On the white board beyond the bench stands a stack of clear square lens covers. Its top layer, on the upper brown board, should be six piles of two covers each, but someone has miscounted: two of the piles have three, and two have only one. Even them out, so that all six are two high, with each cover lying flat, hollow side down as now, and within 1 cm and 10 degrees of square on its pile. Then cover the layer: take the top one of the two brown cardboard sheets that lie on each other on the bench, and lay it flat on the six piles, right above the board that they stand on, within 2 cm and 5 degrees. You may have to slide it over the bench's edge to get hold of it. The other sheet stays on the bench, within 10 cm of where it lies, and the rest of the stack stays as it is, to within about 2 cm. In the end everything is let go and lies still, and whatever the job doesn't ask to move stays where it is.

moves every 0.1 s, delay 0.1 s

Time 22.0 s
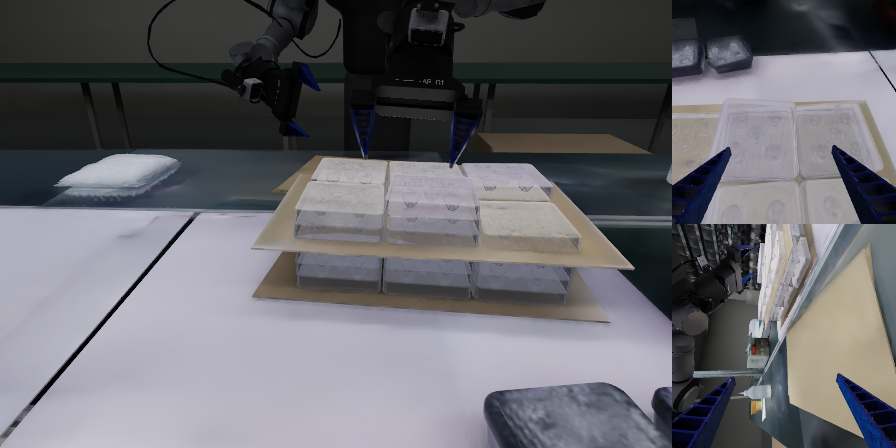C526 R485547486555522419474596508104e468494591 L524541372482557420402494518102e586483467

L509499488
L513500488499500501500
L508499490
L507500492499501501500
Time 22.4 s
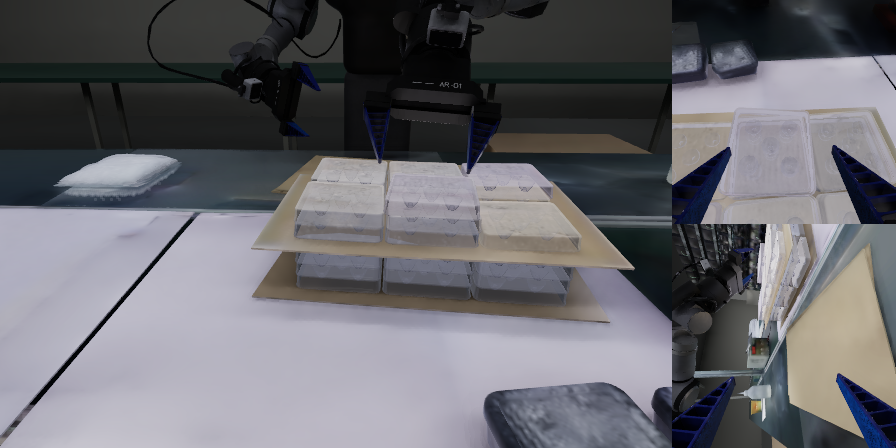C526 R485547486555522419474596508104e468494591 L527541368480556420402493519102e587482467

L505499493
L505500495
L503499496
L503498495
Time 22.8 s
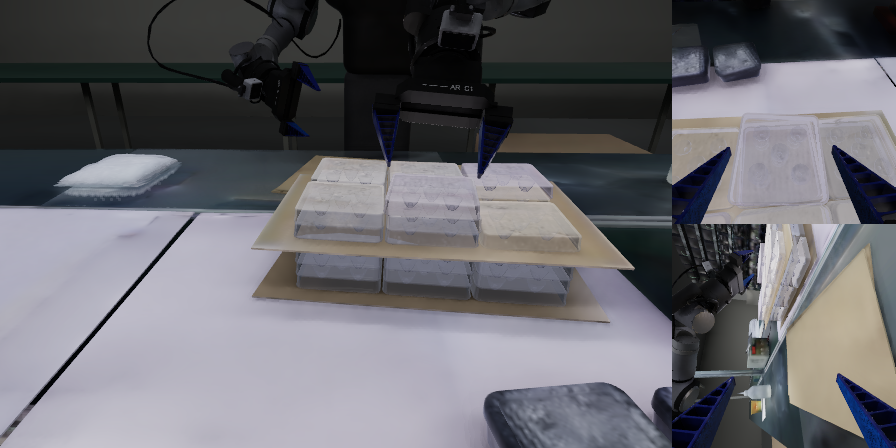C526 R485547486555522419474596508104e468494591 L529542366479556420402492520102e588482466

L503497494499501501500
L503498494
L502499497
hold
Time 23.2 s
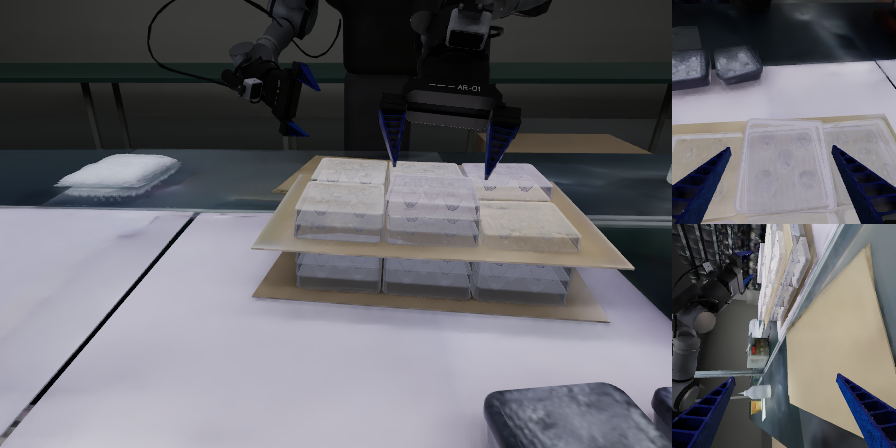C526 R485547486555522419474596508104e468494591 L530541364478555419403492521102e588482466

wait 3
L499501500
L499504501
L499505501
L500507502
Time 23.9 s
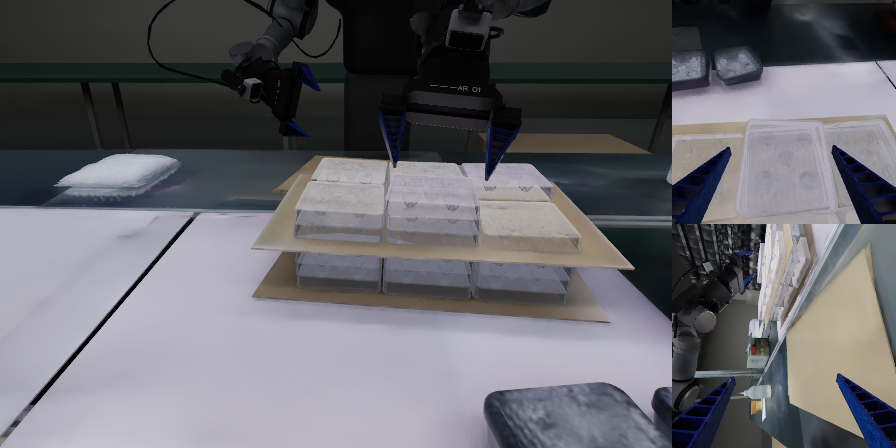C526 R485547486555522419474596508104e468494591 L530542364478555419403492521102e588482466

L500506501
L499507501
L498506501
L498507502
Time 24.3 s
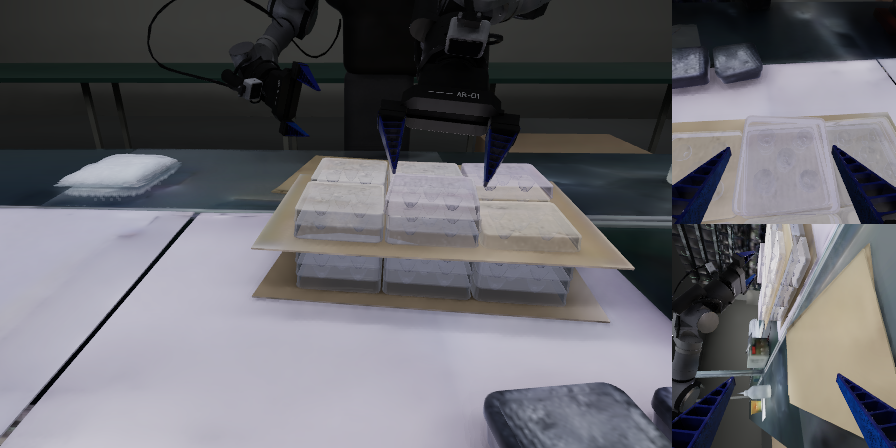C526 R485547486555522419474596508104e468494591 L530544364478555419403492521102e587483467

L498505502
L498505502
L496505501
L496505501
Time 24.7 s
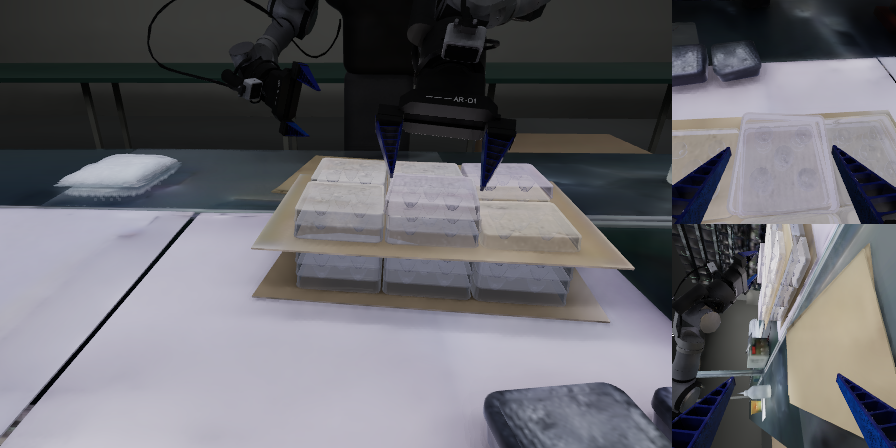C526 R485547486555522419474596508104e468494591 L529545365478555419403492521102e586484467

L497504501500501498500
L497503501499501497500
L496503501499500496500
L498504501499500496500
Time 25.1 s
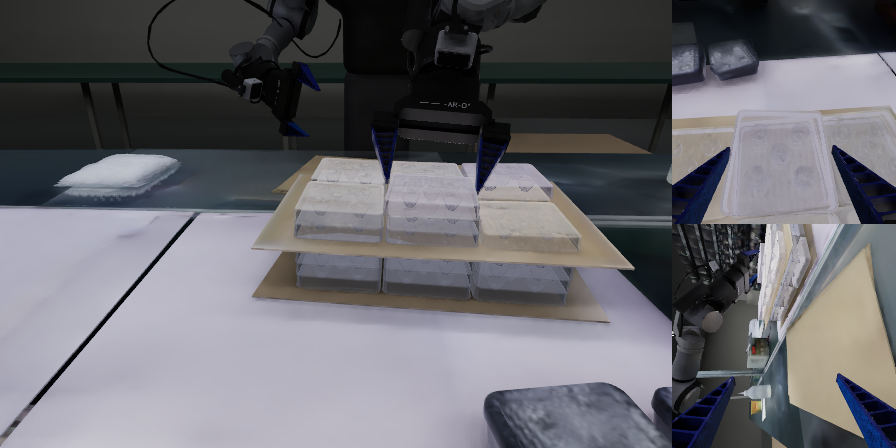C526 R485547486555522419474596508104e468494591 L528547365480555419402496521102e583484467

L498503500499500496500
L500503500499500496500
L499501500500501498485
L500500500500500499485
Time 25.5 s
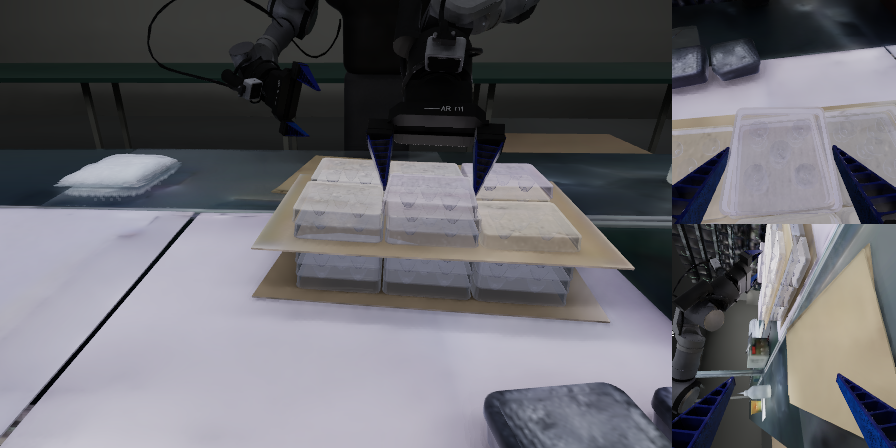C526 R485547486555522419474596508104e468494591 L528548365482555419402500522101e581484468

L499499500500500500488
L499500500500500500488
L499500500500500500488
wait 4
L500496500
L500492500
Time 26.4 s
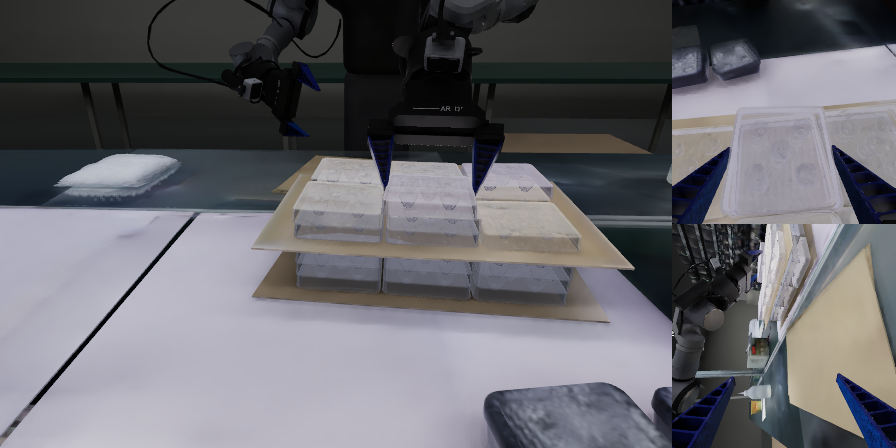C526 R485547486555522419474596508104e468494591 L528547365482556419402500521100e582484467

L512488497
L523487496499499500490
L533494495500497500490
L533501497501497500490
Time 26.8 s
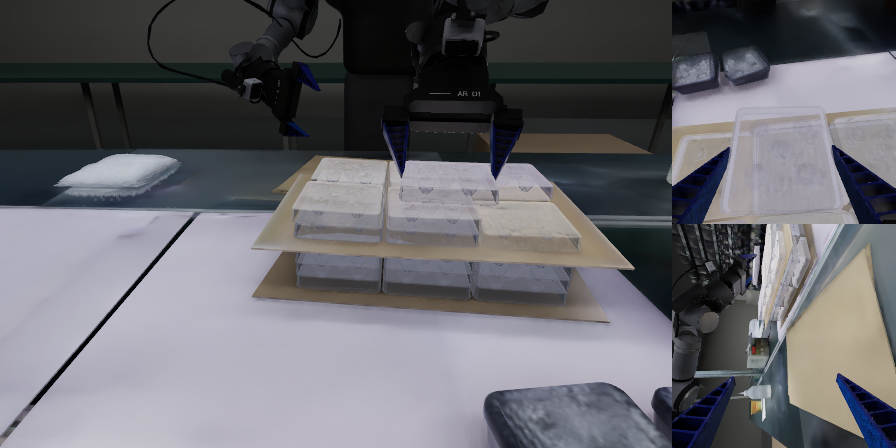C526 R485547486555522419474596508104e468494591 L535543364483555418402500520100e588482467

L533502496
L524502497500498500490
L519502498
L516502499500499500490
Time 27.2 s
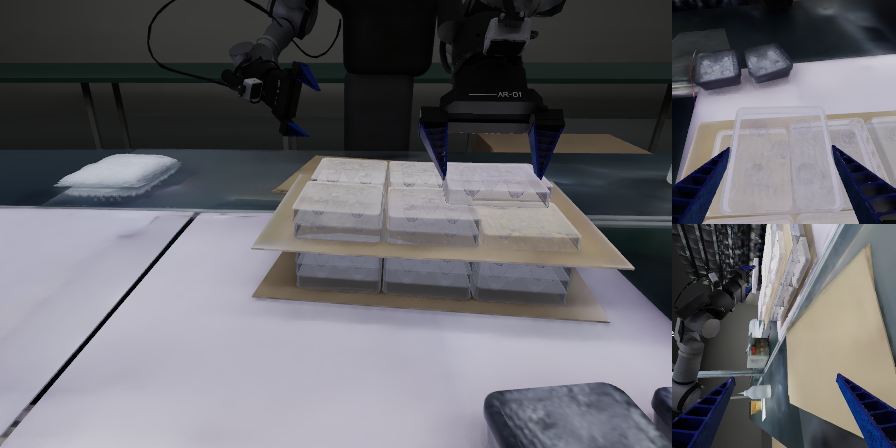C526 R485547486555522419474596508104e468494591 L545543363486555418401500517100e595482467

L517503498
L512503499500499500490
L511502499
L509502499
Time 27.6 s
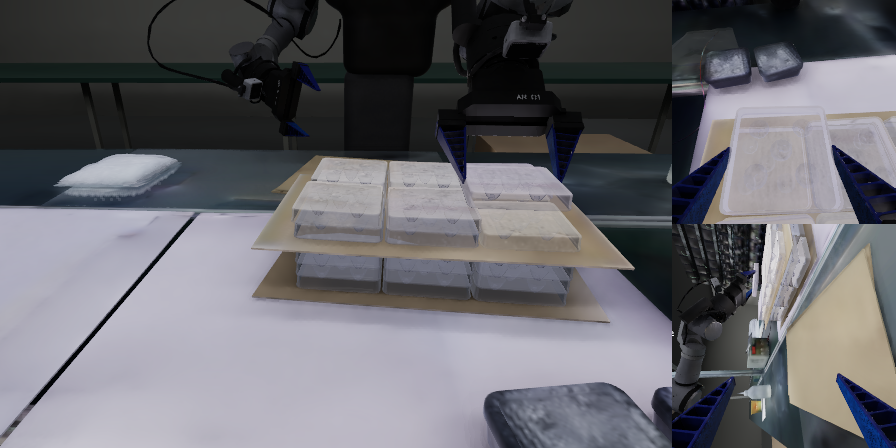C526 R485547486555522419474596508104e468494591 L551544362487555418401501516100e598482467

L508502499
L508502499500499500490
L508502499
L508501499
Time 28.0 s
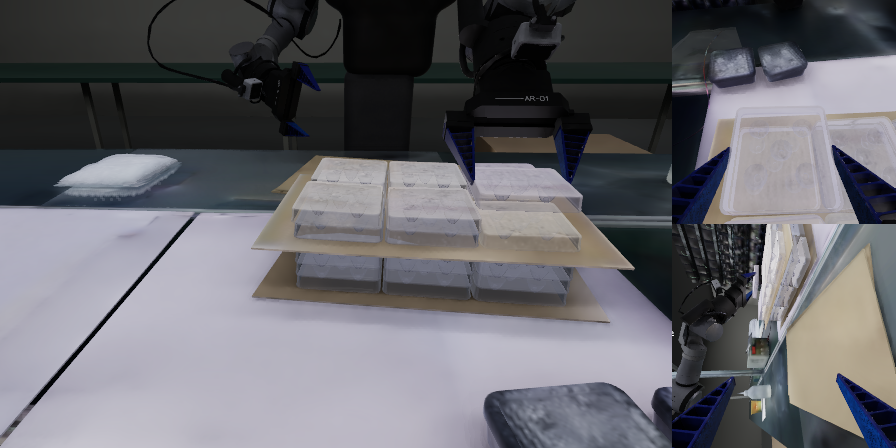C526 R485547486555522419474596508104e468494591 L553544361487555417401501516100e599482468

L507501499
L504501500
L503501501
L503501500
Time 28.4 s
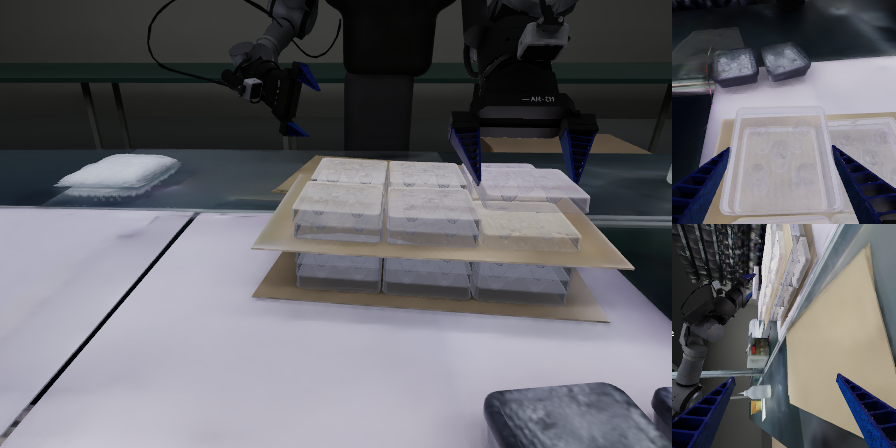C526 R485547486555522419474596508104e468494591 L554544361487555417401501515100e600482468

L502501500
L502501500
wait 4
L501503502
L501505504
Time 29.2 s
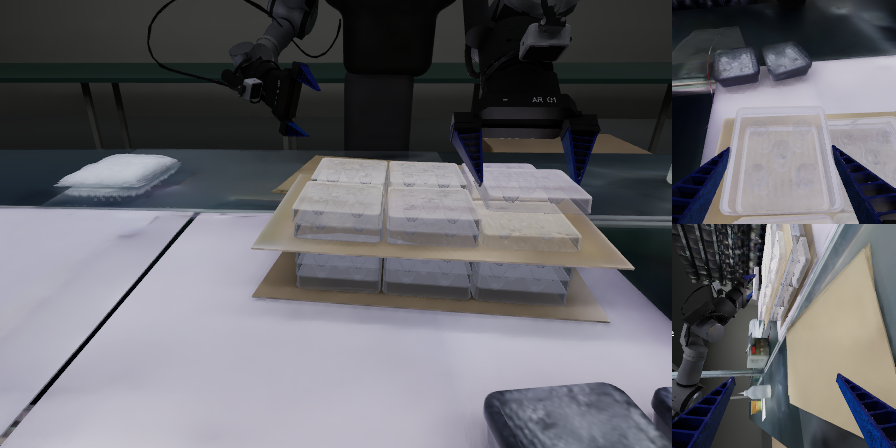C526 R485547486555522419474596508104e468494591 L555545362488555417401501515100e600482468

L501507503
L501507500
L500507500
L500506500
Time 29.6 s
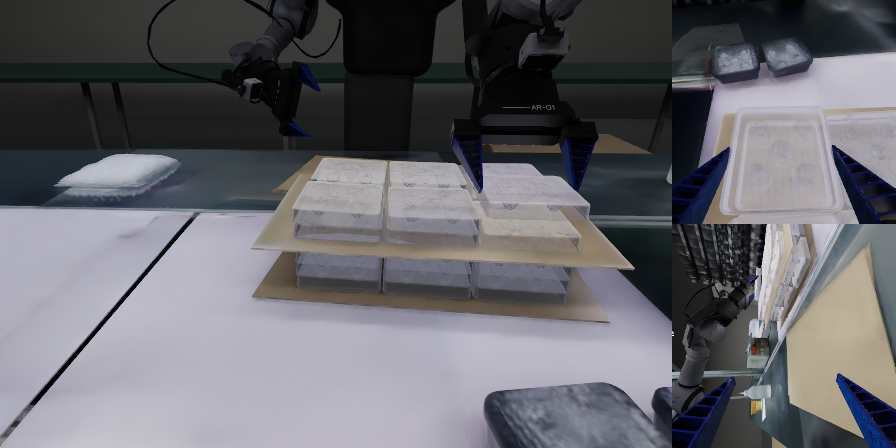C526 R485547486555522419474596508104e468494591 L555547362488555417401501515100e600483469

L500504500
L499504501
L499506501
L499506501
